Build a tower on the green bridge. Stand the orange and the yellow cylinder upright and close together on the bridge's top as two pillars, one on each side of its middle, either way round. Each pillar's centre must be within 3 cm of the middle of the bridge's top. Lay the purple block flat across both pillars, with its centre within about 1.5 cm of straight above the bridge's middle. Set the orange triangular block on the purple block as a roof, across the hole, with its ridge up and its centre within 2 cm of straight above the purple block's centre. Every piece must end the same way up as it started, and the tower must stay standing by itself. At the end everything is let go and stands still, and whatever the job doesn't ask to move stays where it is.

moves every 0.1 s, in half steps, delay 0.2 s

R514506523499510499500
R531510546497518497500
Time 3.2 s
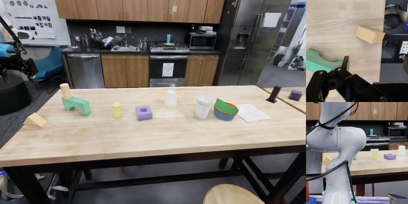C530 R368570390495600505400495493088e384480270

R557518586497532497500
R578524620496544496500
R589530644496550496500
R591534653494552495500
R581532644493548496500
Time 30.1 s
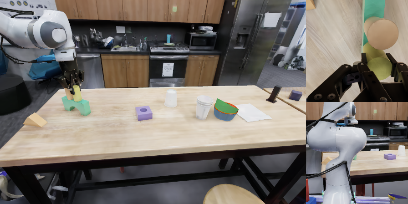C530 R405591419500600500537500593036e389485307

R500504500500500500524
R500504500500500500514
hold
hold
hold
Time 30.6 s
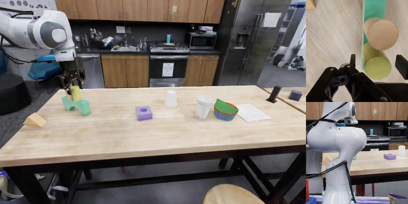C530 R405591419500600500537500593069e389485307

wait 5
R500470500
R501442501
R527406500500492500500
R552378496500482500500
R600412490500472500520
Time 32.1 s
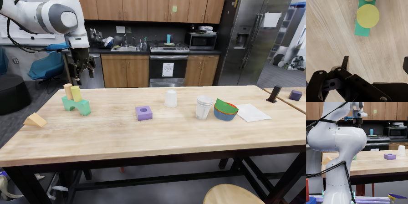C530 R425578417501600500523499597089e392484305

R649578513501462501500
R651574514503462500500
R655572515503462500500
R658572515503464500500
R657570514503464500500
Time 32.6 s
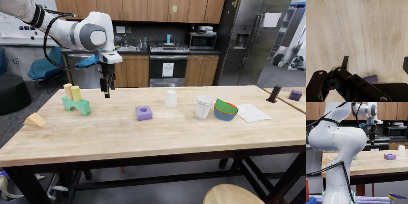C530 R453592413500600499501501600089e400489313

R655570515503464500500
R640562517503468500500
R624554520503470500500
R598540523503476500500
R575530524503480500500
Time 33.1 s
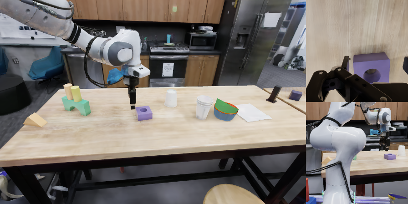C530 R479605411500600498481501598089e410498323

R548516524503486500500
R525504523503490500500
R512498519503494500500
R507494517
R505494512
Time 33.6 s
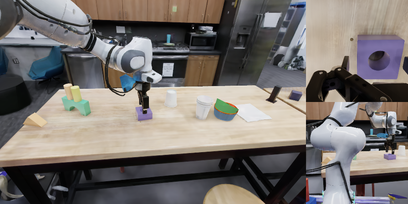C530 R490611412500600499473502596089e416504328

R506494511
R505496510
R503500505
hold
hold
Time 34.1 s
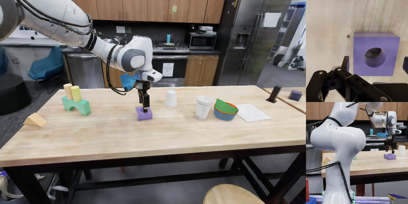C530 R491610414501600500472500596089e416505328

hold
hold
hold
hold
hold
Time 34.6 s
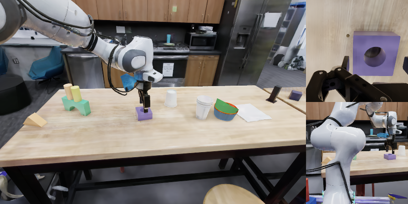C530 R491611414500600500472500596089e417506329

hold
R501504499
R501510499
R501516501
R501520501
R503524503
R506524505
R507524507
R509524508
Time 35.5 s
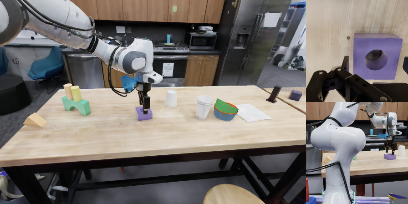C530 R491613414499600499472501596089e417506329

R509524511504502498500
R511518512
R511518512504502496500
R512520511504500496500
R509522511504500496500
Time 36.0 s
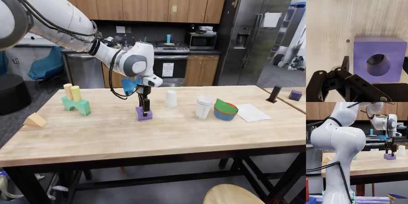C530 R490616414498600498472501596089e418508330

R509520511504500496500
R509516508504500496500
R507510507504500496500
R507506507504500496460
R507504507504500496460
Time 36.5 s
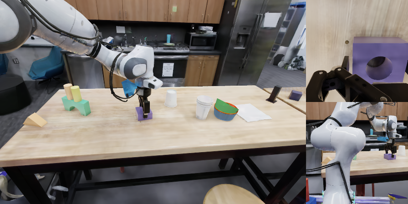C530 R490619414498600498472501596089e418509331

R507504507504500496460
R507504507504500496460
R506504505504500496460
R503504503503500497460
R499504499501500499460
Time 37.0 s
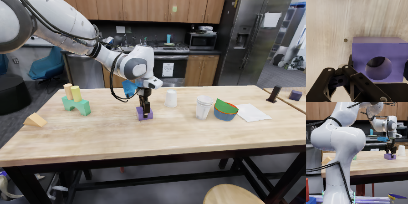C530 R491619415499600499472501596073e418509331

R497504497
R497504497
R497504497
R497504497
R497504497
R500500500
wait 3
R500472500
R497444500
R475400501500486500490
R449362500499474501490
R402352499496464502490
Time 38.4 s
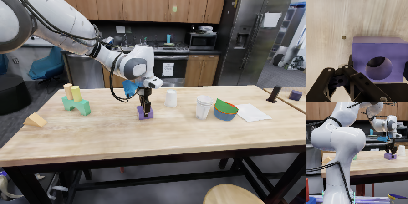C530 R492617416500600501472499596073e418508330

R366356494494458500490
R338382487493456499490
R323404479493454499490
R320420471492454500490
R322426468492454500490
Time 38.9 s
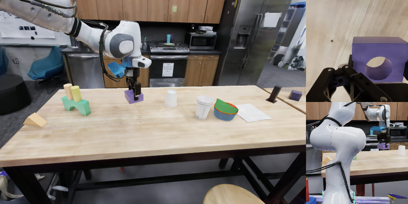C530 R474595421500600503451497587073e409498323

R328426468493454499490
R332424469493456496490
R335424469493456496490
R337424470493456496490
R344430471493456496490
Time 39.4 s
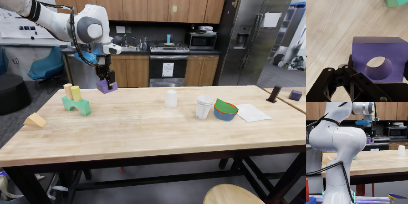C530 R440584423498600503428497570073e398489313

R354436472494458495490
R372454475494464495490
R388468475494468495490
R421500475494472495490
R449524476494476495490
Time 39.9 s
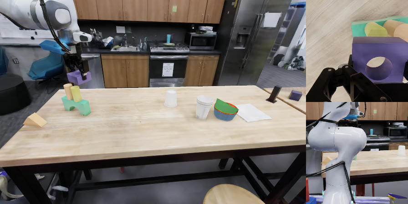C530 R409574424498600503413497548073e391484306

R480536477494484495490
R502538483497492495490
R512522489498496496490
R514510494
R514498496
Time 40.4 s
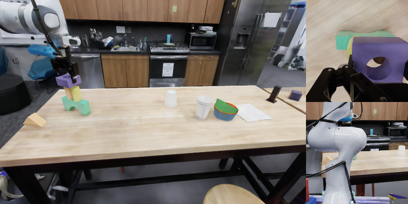C530 R398579421498600500408498538073e389484305

R514494499
R514494499
R514494499
R514494499
R511494499
R506494500
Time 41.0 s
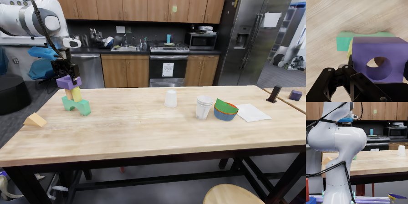C530 R399580421498600500407498537073e389484305

R500494500
R499494499
R499496499
R497496497
R497498497
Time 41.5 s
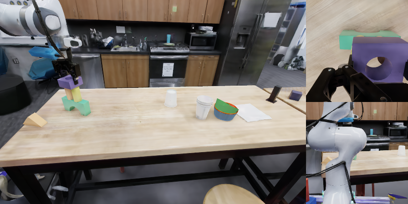C530 R400580421499600501407499537073e389484305

R498498496
R498500496
R498500496
R498500496
hold
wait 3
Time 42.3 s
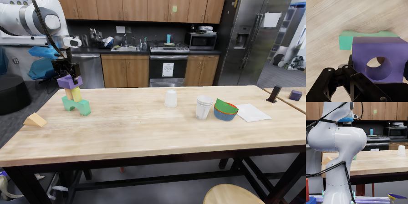C530 R400580421499600500407499537073e389484305

R500502500
R501504501
R500504503500500500516
R500504503500500500516
R499504501500500500516
R499504501500500500509
R500504503
R501504501
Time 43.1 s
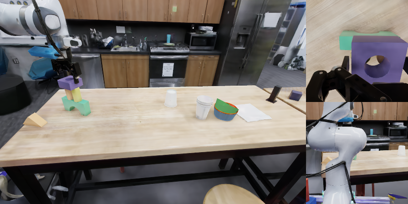C530 R400580421499600500407499537089e389484304

R501504501
R501504501
R500504503
R499504501
R499504501
R499474499
R500444497
R485414490500522500500
R473392482500544500500
R447430461500562500480
R426478445500570500480
R415534436500572500482
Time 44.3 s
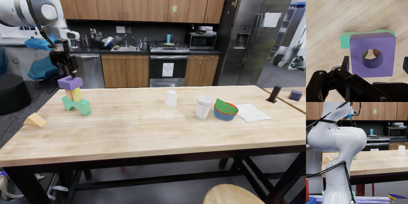C530 R398571420499600500412500548087e388483302

R414570429500574500493
R419588431501576499500
R424592432504578498500
R428590433504578498500
R428588433507578498500
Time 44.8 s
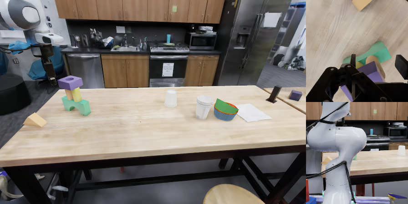C530 R384577411500600497442502581068e385481296

R428586433507576498500
R428584433507576498500
R433578437506574500500
R437574441506570500500
R451558453507558501500
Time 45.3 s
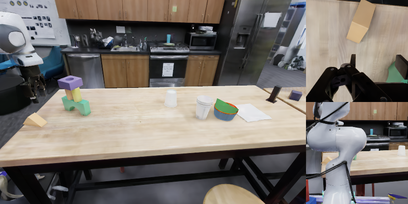C530 R370595401500600497485503599068e383481294

R461546463507548501500
R477526477506532502500
R488510487506520502500
R494502495506510502500
R496498499506506502500
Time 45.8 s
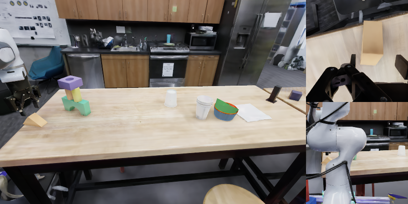C530 R361605393501600498515502599068e382481293

R496496496504506501500
R496498496504506501500
R497496495
R498496496
R501496496
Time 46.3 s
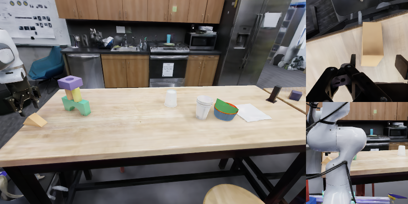C530 R361606393501600499518501598068e381481293

hold
hold
hold
hold
hold
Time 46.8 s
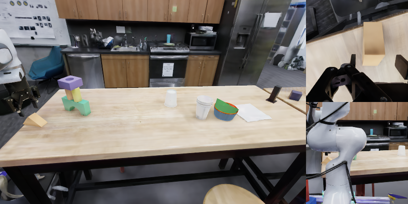C530 R361605393500600500519500598068e381481292

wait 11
R499528504
R498554506
R498566506
R500570503
R501550501
R504532501
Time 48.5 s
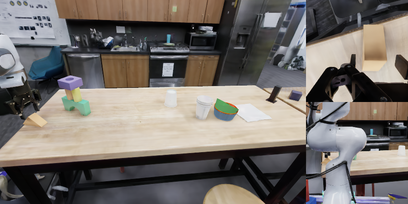C530 R360611393499600500519500598068e381481295

R506514502
R507504501
R509500502501500496460
R507500501501500496460
R507500501501500496460
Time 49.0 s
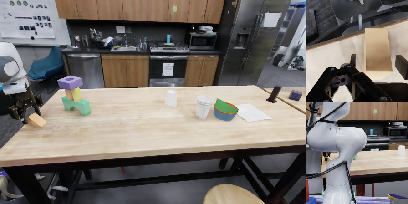C530 R360616393498600499519501598067e382482300

R507500501501500496460
R507500501503500497460
R504500501503502497465
R503500500501502499465
R501500499501502499465
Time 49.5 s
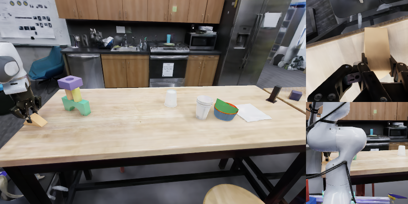C530 R360616393499600500518501598036e382482300

hold
hold
hold
hold
R500472497
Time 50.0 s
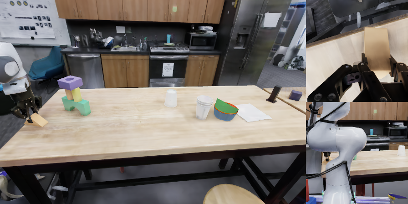C530 R361616394500600500519500598036e382482299

R501446496
R500448494
R500456492
R498472490
R498484487493500502490
R498490487493500502490
R497492492
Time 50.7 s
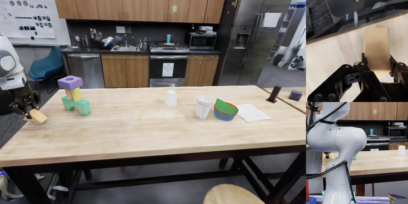C530 R361611394501600503519497598036e381481295

R496492499
R496494502
R497496503
hold
hold
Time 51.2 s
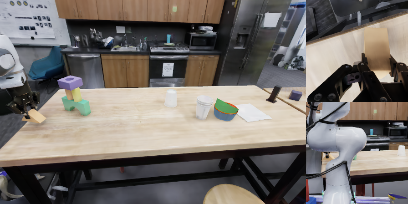C530 R361610393500600500519500598036e381481294

hold
hold
R499476501500488500490
R499450501500476500490
R499406501500456500490
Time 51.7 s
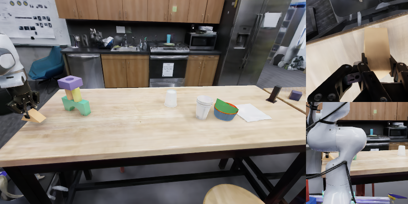C530 R361609393500600500518500598036e381481294

R500370500501444501490
R507346501501434501490
R513338503503430500490
R536346516503428500490
R553358531501426501490
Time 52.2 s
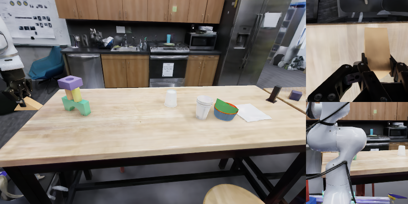C530 R360591394500600499487501599036e381480286

R582390552500426500490
R603416570500426500490
R621450586499426499490
R632474599498426496490
R639490605497426495490
